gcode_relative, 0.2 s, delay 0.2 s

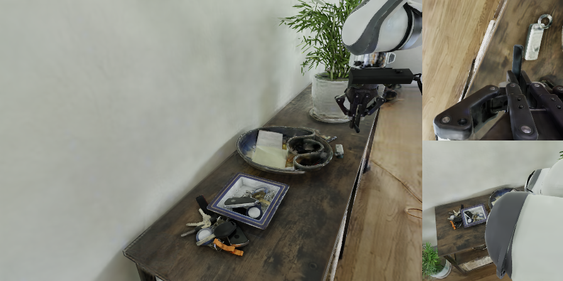R 480 -403 87, 2 2 -100, 92 39 3, 9. Camera 400 420 427, 54 -71 -45, -82 -57 -8

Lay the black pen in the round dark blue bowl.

G91 G1 X-0.4 Y-0.3 Z0.3 A-0.3 B0.0 C0.0 S0.0
